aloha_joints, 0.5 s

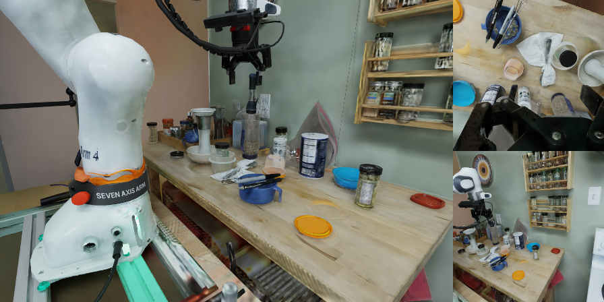R joints 6 -35 1 -147 3 117 -11, 379 53 301, 8 5 -100, -27 96 3, 87. Camera -90 -485 308, 57 77 -28, 80 -60 0
[0.101, -0.619, 0.011, -2.570, 0.061, 2.049, -0.190, 1.00]

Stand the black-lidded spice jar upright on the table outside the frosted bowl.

[0.160, -0.517, 0.111, -2.630, 0.089, 2.170, -0.108, 1.00]
